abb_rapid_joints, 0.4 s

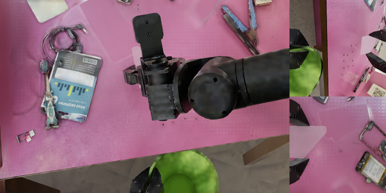R joints -86 -26 114 -106 -137 -7 -64, 468 -22 32, 43 1 -90, 4 -100 0, 71. L joints 34 35 -38 -122 27 4 23, 246 16 -43, 74 -42 -53, -32 -90 29, 9. Camera 158 48 1026, 24 -4 -97, -17 -99 0
T_ROB_R: MoveAbsJ [-86.3,-26.5,114.2,-106.2,-137.0,-6.6,-64.3], vmax, fine, tool0;
T_ROB_R: g_MoveTo 71.2;
T_ROB_L: MoveAbsJ [33.5,34.9,-38.2,-122.0,26.8,3.9,23.2], vmax, fine, tool0;
T_ROB_L: g_MoveTo 9.4;

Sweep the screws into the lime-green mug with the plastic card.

T_ROB_R: MoveAbsJ [-86.1,-26.3,114.3,-105.7,-136.9,-6.6,-64.0], vmax, fine, tool0;
T_ROB_R: g_MoveTo 59.8;
T_ROB_L: MoveAbsJ [32.4,34.6,-38.0,-122.1,27.6,4.8,22.8], vmax, fine, tool0;
T_ROB_L: g_MoveTo 0.0;
